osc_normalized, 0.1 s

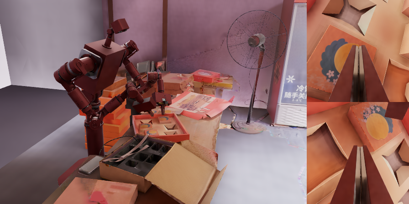R 362 -5 105, 35 49 -80, 93 -5 37, 0. L 420 63 98, 28 -54 -79, -60 -74 29, 0. Camera 977 -1679 846, -32 88 -34, 94 34 0

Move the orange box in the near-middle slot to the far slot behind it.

[-0.003, -0.009, -0.006, 0.009, 0.008, -0.012, 1.00, -0.008, -0.016, 0.006, -0.005, 0.004, 0.009, 1.00]
